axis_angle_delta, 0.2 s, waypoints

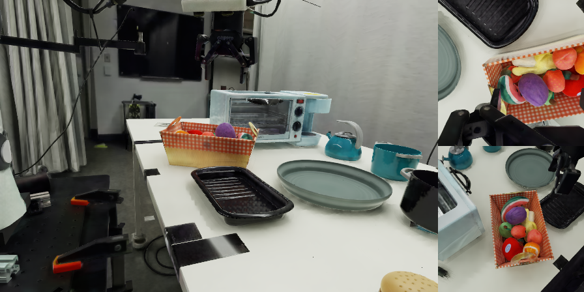R 469 109 241, 7 12 -99, -69 72 4, 88. Camera 210 -481 248, 38 89 -26, 92 -38 5

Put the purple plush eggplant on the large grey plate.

position: 3.8 5.9 -4.4; rotation: -0.24 0.06 0.97 23.0
